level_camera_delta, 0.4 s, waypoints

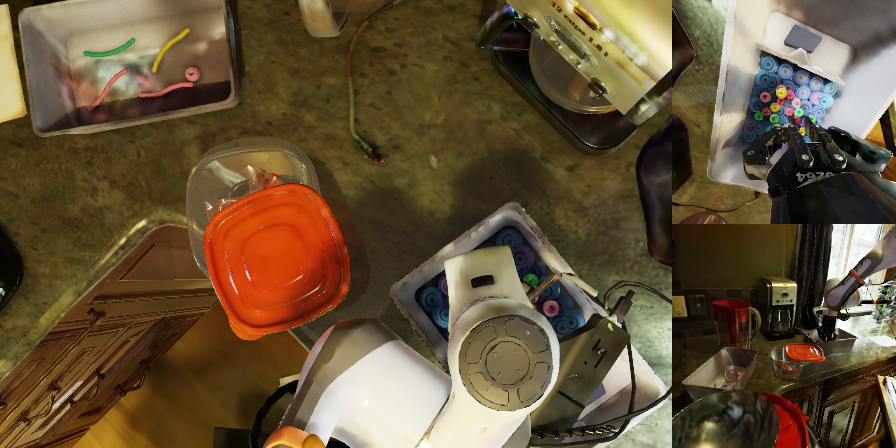R 28 961 -71, 0 100 -1, -55 -1 -84, 23. Camera 999, -15 99 5, 99 16 0

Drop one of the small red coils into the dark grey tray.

R499512507501500501501
